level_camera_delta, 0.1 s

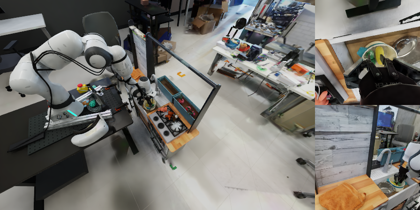R -92 924 685, 5 100 2, -38 0 93, 42. Camera 995, -1 81 59, 100 1 0

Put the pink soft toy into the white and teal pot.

R496454498500500501501
